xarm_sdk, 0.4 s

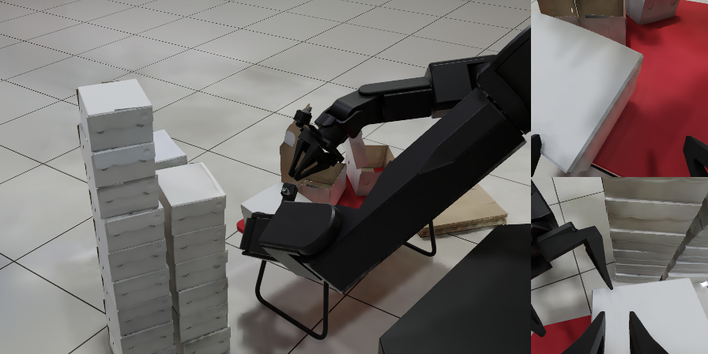R 512 84 176, 22 76 -61, 96 -28 -1, 17. L 467 141 76, 30 -85 -44, -94 -33 -1, 100. Camera -272 1057 871, 58 -65 -49, -75 -66 -1
right.set_servo_cartesian([511.8, 84.1, 175.9, -179.3, -52.6, 73.1])
right.set_gripper_position(141)
left.set_servo_cartesian([466.5, 141.0, 76.5, -179.0, -63.6, -71.8])
left.set_gripper_position(850)

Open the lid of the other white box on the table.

right.set_servo_cartesian([510.7, 80.8, 178.2, -178.9, -53.2, 72.8])
right.set_gripper_position(149)
left.set_servo_cartesian([463.1, 130.5, 79.9, -178.6, -62.2, -70.1])
